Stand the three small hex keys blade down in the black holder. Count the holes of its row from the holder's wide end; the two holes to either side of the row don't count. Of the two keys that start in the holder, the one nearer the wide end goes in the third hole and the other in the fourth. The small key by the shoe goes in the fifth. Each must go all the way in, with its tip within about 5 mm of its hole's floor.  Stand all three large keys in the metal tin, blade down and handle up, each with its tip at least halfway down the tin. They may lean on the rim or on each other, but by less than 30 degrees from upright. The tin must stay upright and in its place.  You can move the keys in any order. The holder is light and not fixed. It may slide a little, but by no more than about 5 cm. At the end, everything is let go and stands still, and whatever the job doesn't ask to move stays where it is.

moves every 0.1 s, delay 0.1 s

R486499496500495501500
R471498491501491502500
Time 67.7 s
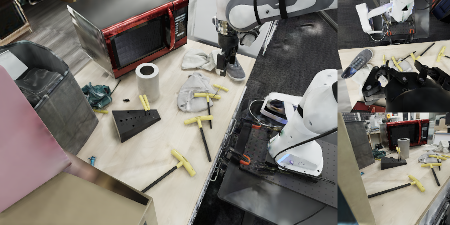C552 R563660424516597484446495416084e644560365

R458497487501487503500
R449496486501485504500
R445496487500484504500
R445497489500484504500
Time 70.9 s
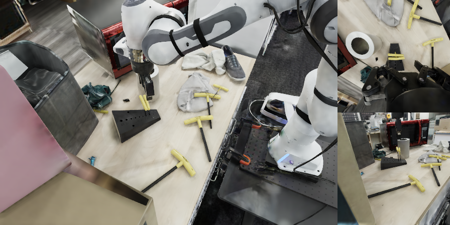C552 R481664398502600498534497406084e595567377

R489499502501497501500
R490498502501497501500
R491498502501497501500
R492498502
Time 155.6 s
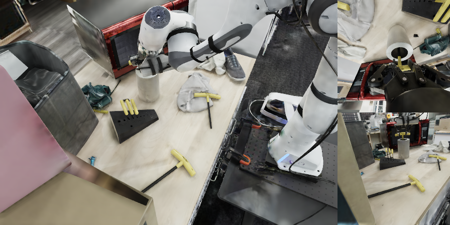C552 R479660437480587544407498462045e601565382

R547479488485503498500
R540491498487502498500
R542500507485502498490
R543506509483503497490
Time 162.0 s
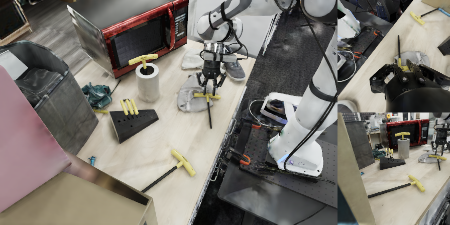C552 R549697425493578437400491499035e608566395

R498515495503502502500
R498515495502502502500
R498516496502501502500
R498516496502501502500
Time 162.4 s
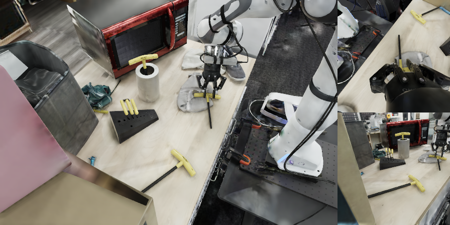C552 R550699423493578438400490500035e608566395

R497515498
R497513499
R497511500
R497510500
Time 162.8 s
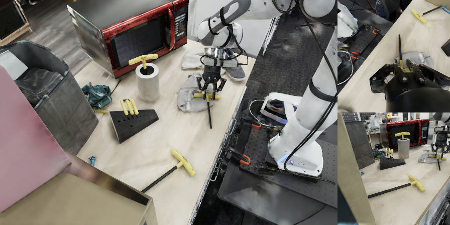C552 R550701423492578438401490499035e607566395

R497509500
R498508500
R499506500
R499503500
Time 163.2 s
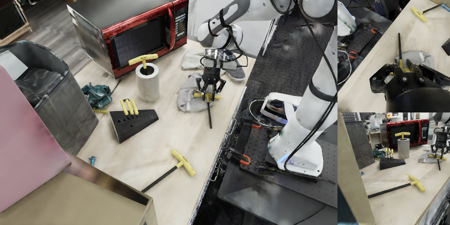C552 R549703423491579439401489500035e607566395

R499503500
R499502500
R500502500
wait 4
R500501500500500500466
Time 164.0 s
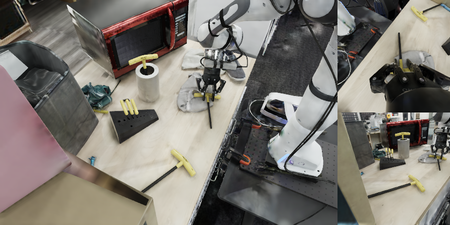C552 R549703423491579439401489500035e607566395

R500501500500500500466
R500501500500500500469
R500501500500500500478
R500501500500500500486
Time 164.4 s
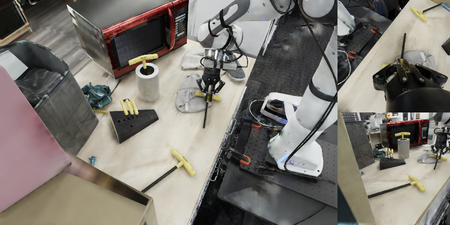C552 R549703423490579439401488501013e607566395

R500501500500500499488
R500501500500500499489
R500501500500500499489
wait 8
R500483500
R500465500
R501465500
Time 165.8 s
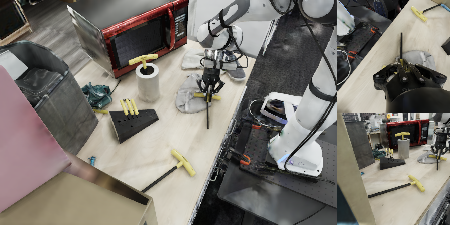C552 R548703423490579439401488500013e607566395

R502467500
R504471499
R506476499
R507479498
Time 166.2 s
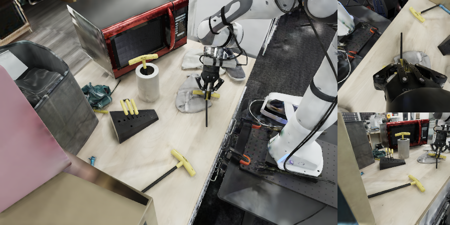C552 R547699423490580441401487500013e609565393

R507480498
R506481499
R505485500
R504491500
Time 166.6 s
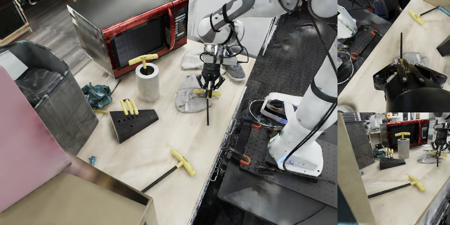C552 R548695423491579440401489500013e610564392

R503497500
R501502500
R500504499
R500504499
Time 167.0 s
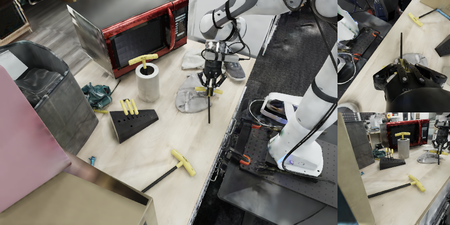C552 R549693423491579439401489501013e612563391

R500504499
R500504499
R499504499
R499503500
R499502500
hold
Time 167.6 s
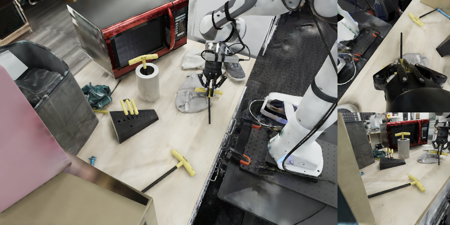C552 R549694422491579439401490501013e612563391

R498500501
R498500501
R497477501
R497454501502499501490
R495433500505499501490
R495419499508499501490
R493414497513499501490
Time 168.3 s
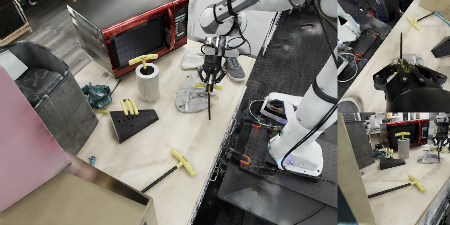C552 R547682424491580441401488499013e616562386

R491415495516498501490
R489418493519497501490
R488420493520497501490
R487423494521497501490
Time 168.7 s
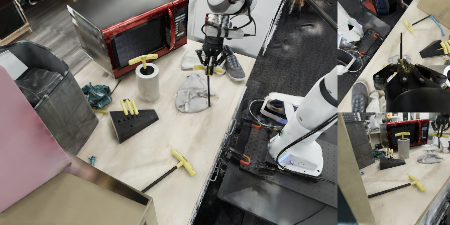C552 R543658424491589456401487493012e628559373

R486424495521497501490
R482427497523497502490
R478429499524496502490
R472437501525496502490
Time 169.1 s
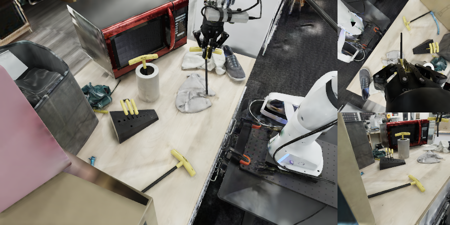C552 R537636423490597477402486485012e635559364

R467443503525496501490
R460453506525496502490
R454460509526496503490
R450470511525496503490
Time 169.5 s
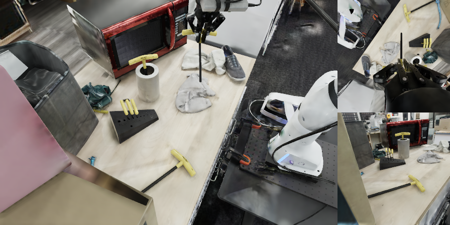C552 R528620424489599503403490477012e637560359

R448476511524496503490
R456485510518497503490
R454489511518497503490
R452491513519497503490
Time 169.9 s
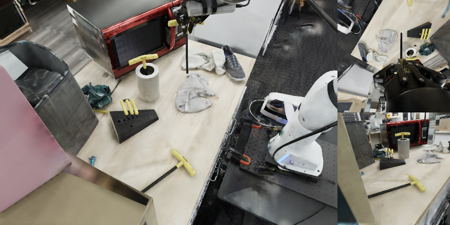C552 R516615426487596524404494471012e633560359

R457492511516497503490
R453495510516497503490
R450496511518497503490
R453497511516497503490
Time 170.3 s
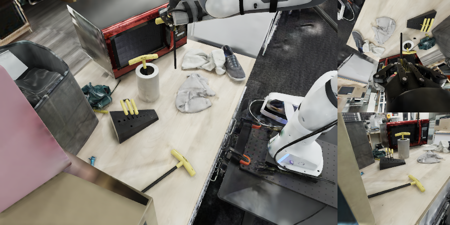C552 R505613429485590541406499467012e628559362

R450498511517496504490
R451498512516496504490
R453498512516496504490
R464498508510497503490
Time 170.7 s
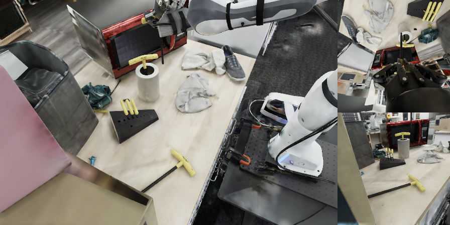C552 R493614431482581555407503464012e622559365

R468498507509498503490
R471496507508498503490
R472496506508498503490
R473497504507497503490
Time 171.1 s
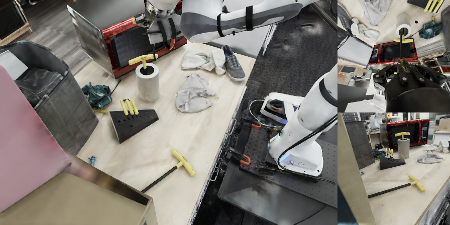C552 R487614433480576562407506463012e617560368

R476498503505497503490
R478498503505498502490
R480497503504498502490
R481497503504498502490
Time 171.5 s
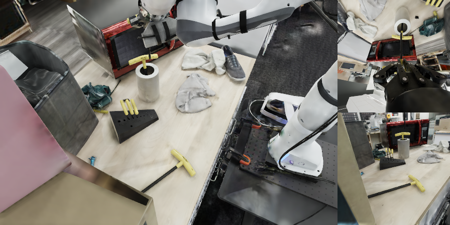C552 R483614434479572566408507462012e614560370

R481497502504498502490
R484497501503498502490
R487498500502498502490
R490498500
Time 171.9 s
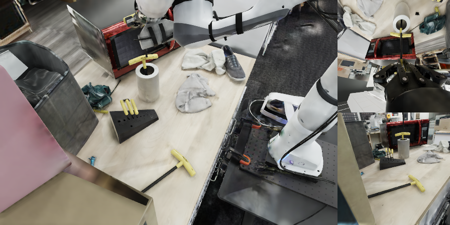C552 R480614435478570568408508462012e612560371

R492497500
R492497499
R492497499
R493498499
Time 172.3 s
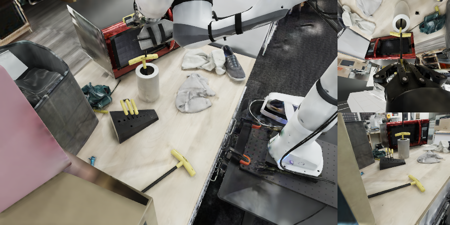C552 R480614435477570568408508462012e612561372

R495499500
R497500501
hold
hold
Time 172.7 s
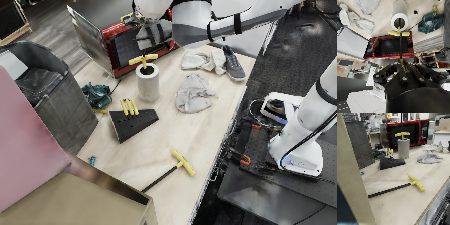C552 R478613435476569568408507461012e612561372

hold
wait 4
R501514500
R501528500499501501490
R501543499
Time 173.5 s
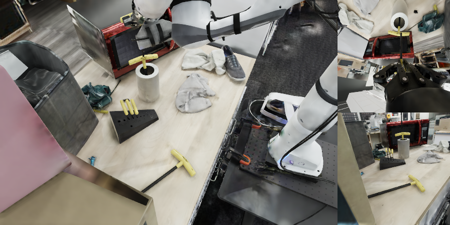C552 R478614435476569568408507461012e611561373

R502552499
R503541500
R504541500
R505540500
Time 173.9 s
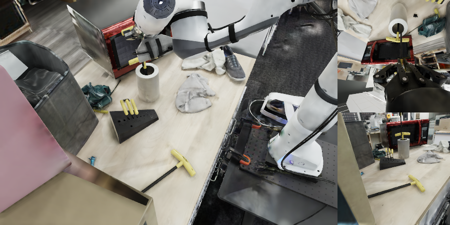C552 R477628435476570568408506461012e609562375

R505532500
R505537501499500499490
R504541501
R503538502498499499490
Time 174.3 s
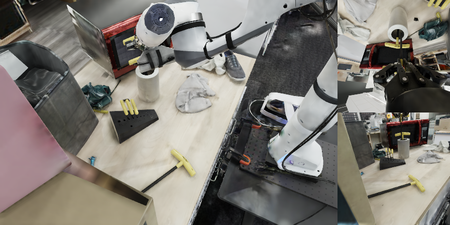C552 R477638435476570567408506461012e606562377

R502543503497499498490
R501545504496500497490
R500545505495500497490
R500536504496500497490
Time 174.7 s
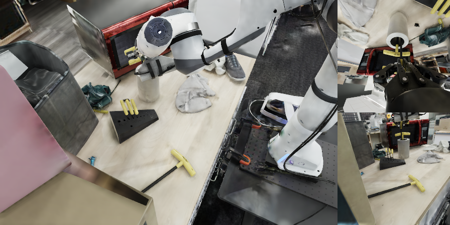C552 R476651435477573565408507460012e602564381

R500531503497500498490
R499525503497500498490
R499521502
R498519503
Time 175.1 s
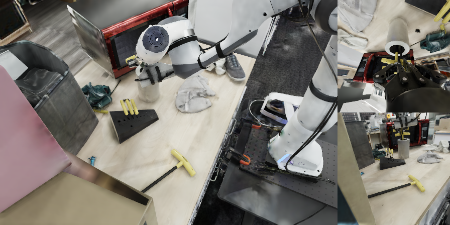C552 R476659435479576562409507460012e599566384

R498516503498500499490
R498514503
R498512502
R499511502
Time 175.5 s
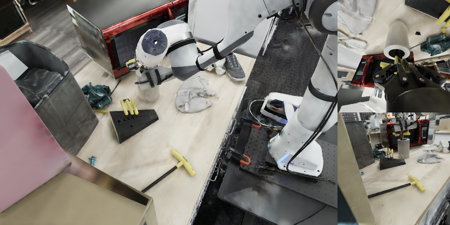C552 R476664436480577561409507460012e597567386

R499511502499500499490
R499510502
R499507502
R499505502
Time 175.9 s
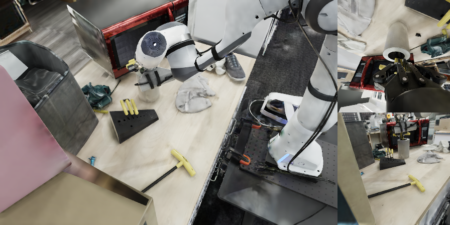C552 R475666436480578560409508460012e596568387

R500503501
hold
hold
hold
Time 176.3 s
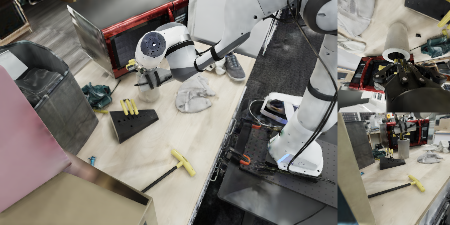C552 R475667436480578560409508460012e596568387

R500501501500500500534
R500501500500500500534
R500500500500500500531
R501500500500500500523
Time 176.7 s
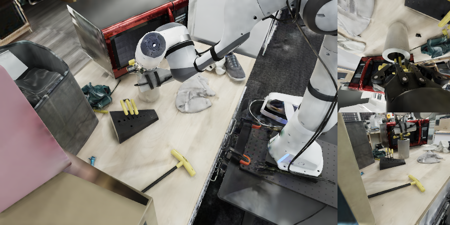C552 R475667436480578560409508459031e595568387

R501500501500500500515
R502500501500500500506
R502499501
R502499501
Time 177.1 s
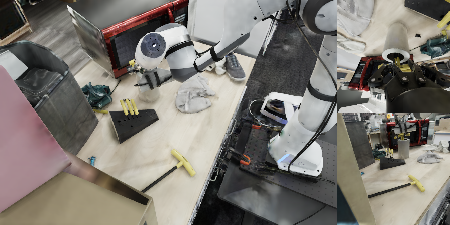C552 R475667436480578560409507459046e596568386

R502500501
R502500501
R502499501
R502499501
R502499501
R506487489
R510475477
R514466463500498499500
R518460450500496497500
R523474435498484491500
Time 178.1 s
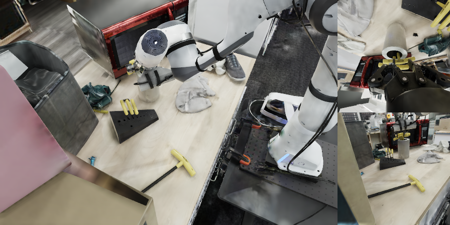C552 R475660430477577559409505458046e599566382

R527490425497474486500
R528506420496466483500
R527515419495461483500
R526520420495459483500
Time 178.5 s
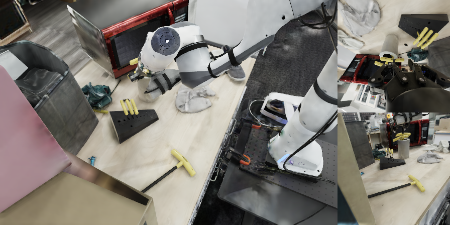C552 R479657408471583548426513434046e608562374

R525522420495458483500
R524524420495458483500
R523525420495457483500
R522528421495458484500
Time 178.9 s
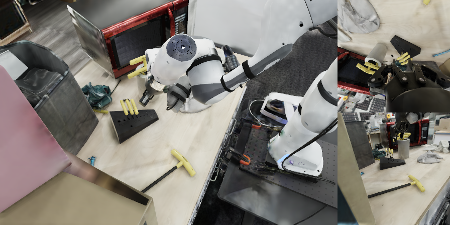C552 R484663385469590530461517409046e613560368

R521531422495458484500
R520534423495458485500
R519537423494458485500
R517540422494459485500
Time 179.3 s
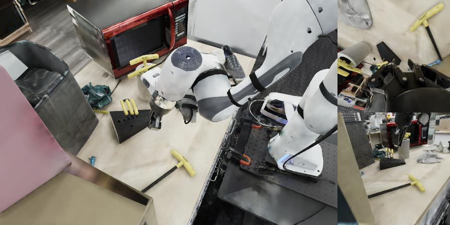C552 R489670364473595514503516401046e613560366

R515543422493459484500
R515546423493460484500
R514547425492461483500
R513550440493469486500
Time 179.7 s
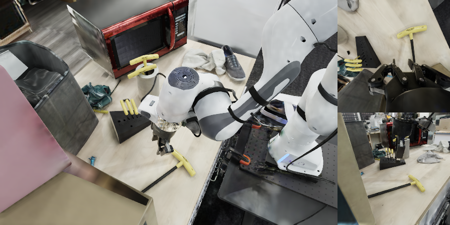C552 R494682344483598502542509410046e607562367

R513553454494476487500
R512552472495485491500
R510550484497490494500
R507544491498493497500
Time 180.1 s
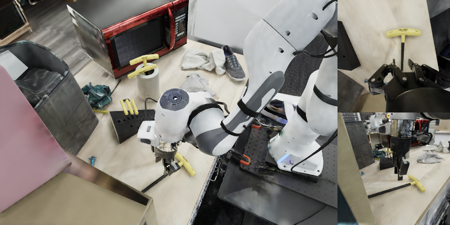C552 R498694336491600496556502417046e598565370

R507539494498495498500
R507531494499497498500
R507524494
R505515492
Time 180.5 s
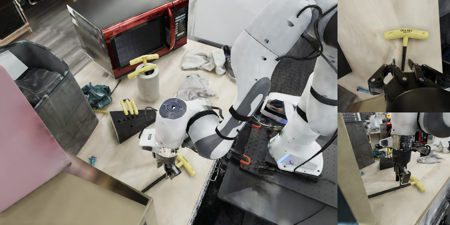C552 R499705337493600494560499420046e591568372

R504509491
R504506491
R504504491
R504504492
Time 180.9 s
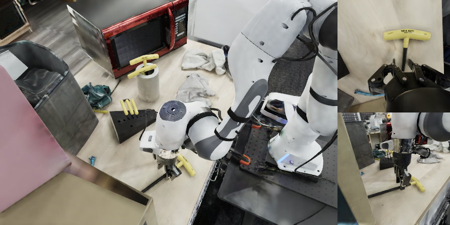C552 R499706336494600494560499420046e589569373

R503504493
R502504495
R501503498
hold
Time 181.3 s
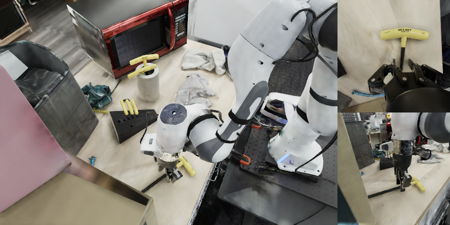C552 R500707335494600494560499420046e589569372

hold
hold
hold
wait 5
R499499500500500500460
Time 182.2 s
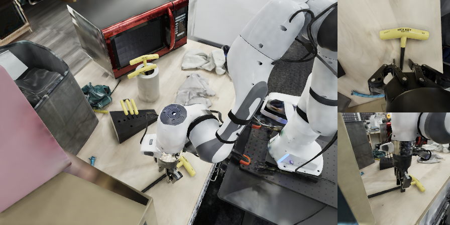C552 R500708335494600494560499420046e588570372

R499499500500500500460
R499499500500500500460
R499499500500500500467
R500499500500500500476
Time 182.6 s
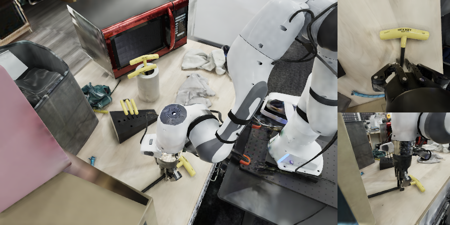C552 R500707335494600494560499420016e588570373

R500499500500500500485
R500499500500500500488
R500499500500500500488
R501499500500500500488
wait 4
R508478505
R516457511
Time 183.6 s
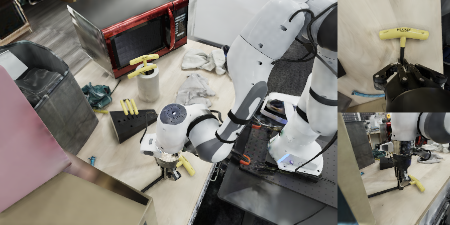C552 R500707335494600494560499420013e591568372

R522437518501499500490
R528425524504497500490
R529419527507495499490
R528419527510493498490
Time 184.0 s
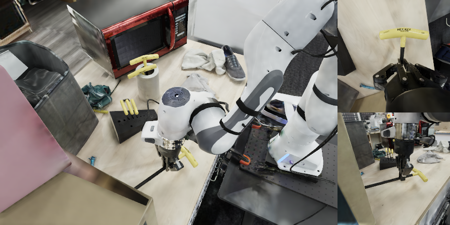C552 R503690339494600494560499420013e604563368

R523420527513491497490
R517421526514489496490
R510421525515488495490
R505421527517487495490
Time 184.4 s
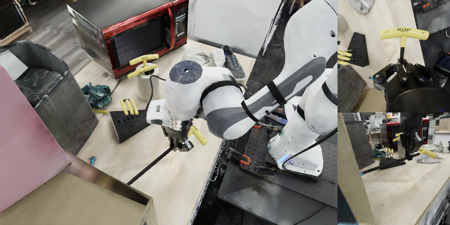C552 R509667347497600509566508426013e621560360

R501422528517487494490
R500422528517487493490
R499422528517487493490
R498422528517487493490
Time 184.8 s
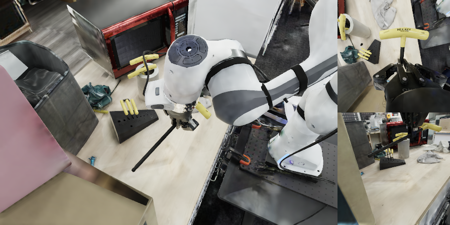C552 R509645355499596528575519437013e626560357

R497424529518486492490
R497425531518485492490
R494430533519485491490
R492435535520485491490
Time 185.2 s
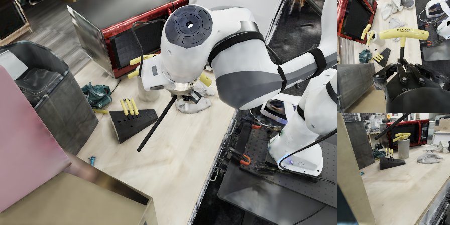C552 R508624366499588547583526452013e627560357

R489444538520485491490
R486453540520485490490
R484463541519485490490
R483470541518486490490
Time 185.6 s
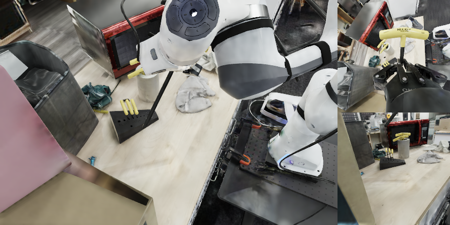C552 R505608379496575566591530471013e626560357

R487479531514489491490
R485483532514489492490
R483486535515488492490
R484489531513489494490
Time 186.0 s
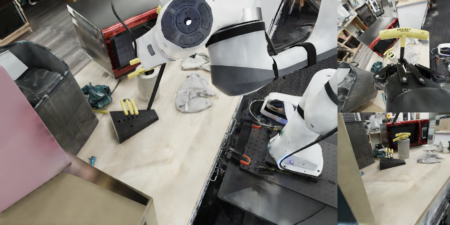C552 R502602389494563577595528484013e625560358

R483494535513488494490
R482497539514488493490
R484498536513489494490
R484499539514489494490
